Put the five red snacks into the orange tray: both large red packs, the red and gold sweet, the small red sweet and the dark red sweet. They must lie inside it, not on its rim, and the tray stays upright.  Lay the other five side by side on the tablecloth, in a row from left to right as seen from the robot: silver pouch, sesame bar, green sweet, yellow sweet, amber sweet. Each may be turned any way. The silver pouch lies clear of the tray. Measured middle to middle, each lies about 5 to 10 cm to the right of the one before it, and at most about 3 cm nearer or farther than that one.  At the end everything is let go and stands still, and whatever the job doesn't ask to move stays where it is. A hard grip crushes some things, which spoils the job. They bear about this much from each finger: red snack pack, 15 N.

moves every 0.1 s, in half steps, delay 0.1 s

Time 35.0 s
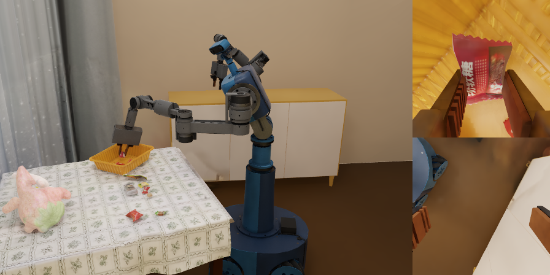C520 R517650879489599501452494588068 L390700720471595514592524532022 E535542

L500506500500502500515
L500500500500500500515
L501500503500500500506
hold
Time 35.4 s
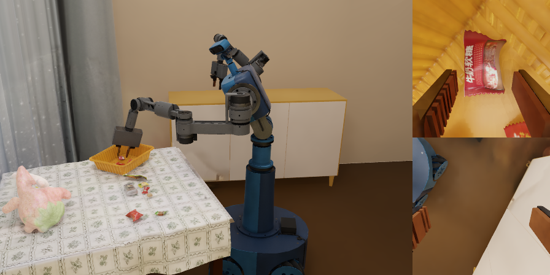C520 R517650879489599501452494588068 L390702720470594513592525531036 E535542

hold
hold
L500482500
L500462500
L495436487498498499509
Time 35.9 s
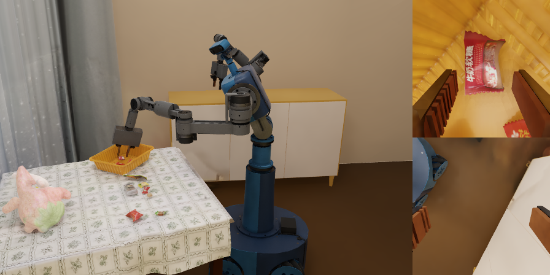C520 R517650879489599501452494588068 L390700720470594513592525531037 E535542

L492422473498498499509
L488414458498496499500
L483414443496494498500
L489450465
